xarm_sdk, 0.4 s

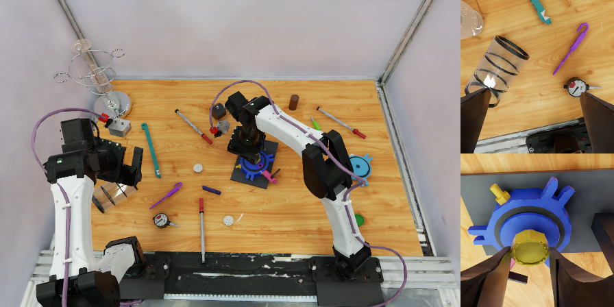R 348 -44 68, 5 14 -99, 95 -30 1, 41. L 218 325 204, 55 -15 -82, -26 -97 1, 93. Camera -163 7 962, 50 3 -86, 2 -100 -2
right.set_servo_cartesian([347.6, -43.6, 68.1, 179.5, -8.6, 72.3])
right.set_gripper_position(370)
left.set_servo_cartesian([217.8, 325.0, 204.5, 179.7, -34.8, -14.7])
left.set_gripper_position(850)

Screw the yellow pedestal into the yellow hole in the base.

right.set_servo_cartesian([348.9, -45.0, 66.9, 179.6, -8.6, 59.0])
right.set_gripper_position(0)
left.set_servo_cartesian([217.7, 325.0, 204.4, 179.7, -34.7, -14.6])
